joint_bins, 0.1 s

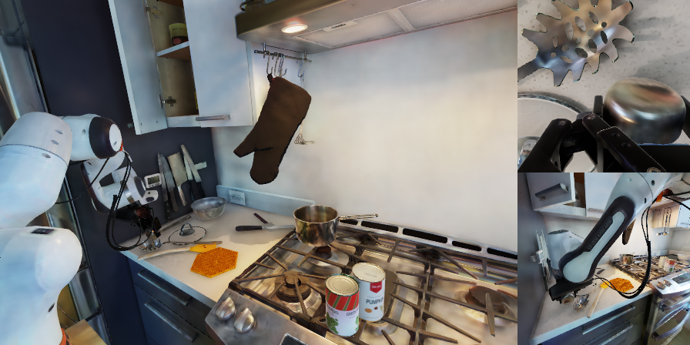R joints 42 43 6 -95 -25 146 56, 503 514 38, 22 0 -97, -15 99 -3, 68. Camera -4 -560 562, 75 61 -25, 61 -78 -8

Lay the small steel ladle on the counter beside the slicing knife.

128 128 128 128 128 128 128 79
